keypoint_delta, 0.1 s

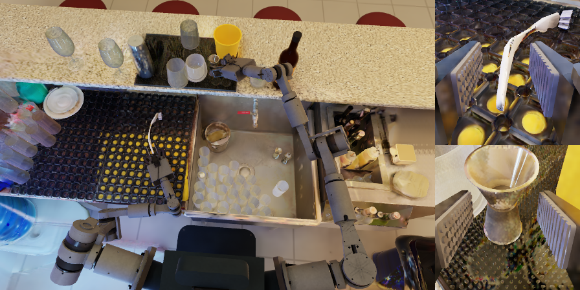R 6 902 753, -53 59 61, 76 0 65, 49. L -307 1180 484, -42 29 86, 90 -1 44, 35. Camera 1602, 1 92 39, 100 -1 0

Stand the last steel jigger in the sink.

R498503502494497496501499503 L500500500504500502496500498
